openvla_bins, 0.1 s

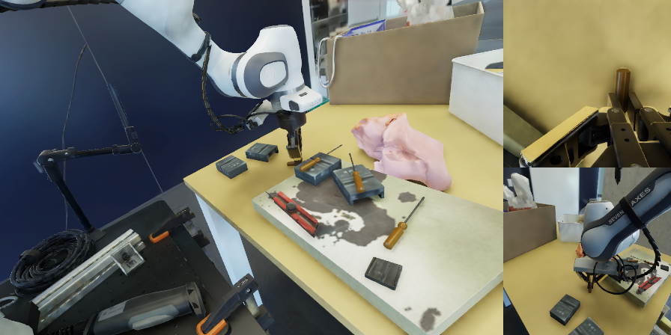R 135 -18 705, 23 84 49, 21 -53 82, 13. Camera 377, -22 -84 -49

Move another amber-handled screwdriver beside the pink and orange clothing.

128 128 128 128 128 128 16
